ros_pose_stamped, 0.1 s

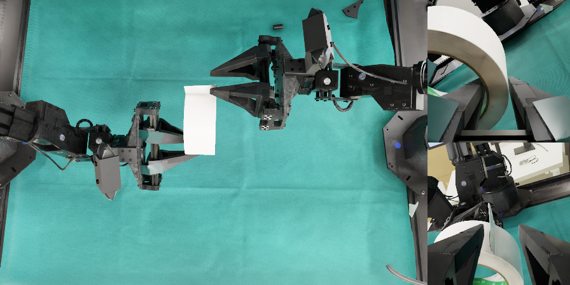R 56 -4 252, 0 100 -2, 96 -1 -28, 30. L -34 33 164, -1 -100 -1, -83 1 -56, 17. Camera -156 11 814, 20 -2 -98, 2 -100 2
right_pose: {position: {x: 0.0556, y: -0.0038, z: 0.2524}, orientation: {x: -0.571, y: -0.426, z: -0.422, w: 0.560}}
right_gripper: {position: 0.0303}
left_pose: {position: {x: -0.0337, y: 0.0329, z: 0.1645}, orientation: {x: 0.333, y: -0.627, z: 0.621, w: 0.334}}
left_gripper: {position: 0.0175}

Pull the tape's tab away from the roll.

right_pose: {position: {x: 0.0506, y: 0.0059, z: 0.2515}, orientation: {x: -0.569, y: -0.430, z: -0.418, w: 0.563}}
right_gripper: {position: 0.0296}
left_pose: {position: {x: -0.0337, y: 0.0329, z: 0.1645}, orientation: {x: 0.333, y: -0.627, z: 0.620, w: 0.334}}
left_gripper: {position: 0.0000}
